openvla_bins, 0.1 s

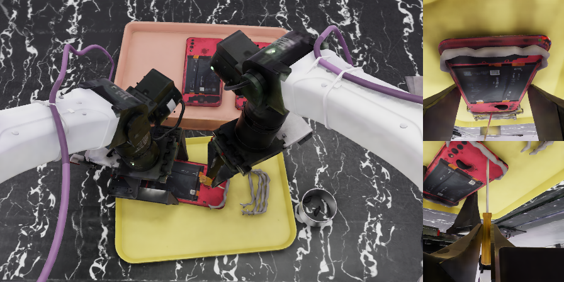R 10 56 652, -23 57 79, 56 74 -37, 10. L -66 67 739, 12 44 89, 17 -89 42, 81. Camera 710, 0 -44 -90

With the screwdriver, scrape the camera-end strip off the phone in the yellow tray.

128 128 128 128 128 128 0 128 128 128 128 128 128 176
